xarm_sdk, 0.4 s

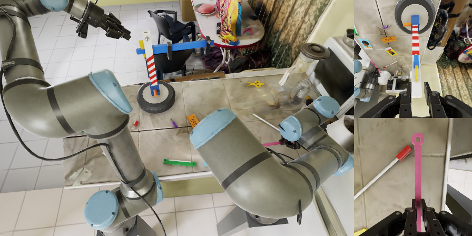R 244 -454 88, 8 2 -100, -100 -5 -8, 12. L 623 202 439, 6 -73 -68, 100 9 -1, 27. Camera -155 49 945, 56 -3 -83, -9 -100 -3
right.set_servo_cartesian([243.7, -453.8, 88.0, -175.3, 0.7, -87.2])
right.set_gripper_position(112)
left.set_servo_cartesian([623.5, 202.0, 438.6, -179.5, 47.2, 95.3])
left.set_gripper_position(259)

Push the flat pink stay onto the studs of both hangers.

right.set_servo_cartesian([313.6, -385.0, 156.1, -161.2, 2.2, -87.9])
right.set_gripper_position(0)
left.set_servo_cartesian([623.5, 202.0, 438.5, -179.4, 47.2, 95.3])
left.set_gripper_position(254)
